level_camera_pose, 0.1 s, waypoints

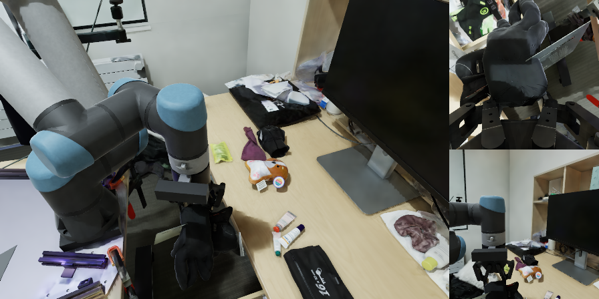R -65 517 363, 1 100 1, -99 1 12, 45. Camera 648, 0 68 74, 100 0 0
R484629341501600501401501512045

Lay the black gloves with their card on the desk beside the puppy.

R487611352500600500400500501005
